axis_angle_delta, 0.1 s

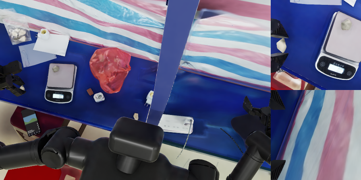R 483 -447 166, 75 29 -59, 38 -93 2, 108. L 260 607 62, 12 -21 -97, -86 -51 0, 36. Camera -104 -54 1572, 31 9 -95, 27 -96 0

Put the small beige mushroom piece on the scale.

left position: 0.0 0.0 1.5; rotation: 0.94 -0.04 -0.34 0.2; gripper: 3.3
